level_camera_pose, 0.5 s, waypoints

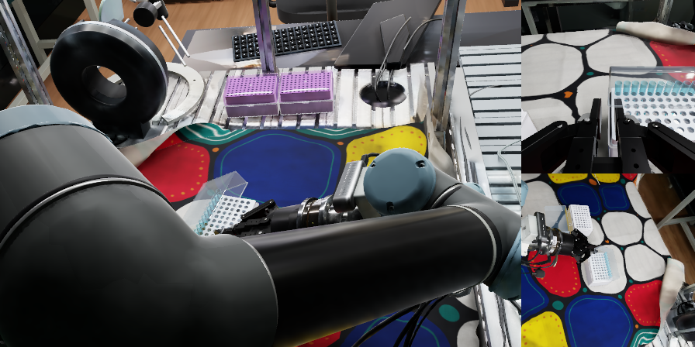R -151 652 583, -88 36 31, 33 0 94, 16. Camera 738, -9 66 74, 99 13 0
R462663396412536531533500594016

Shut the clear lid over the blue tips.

R469666393432570524534500594016
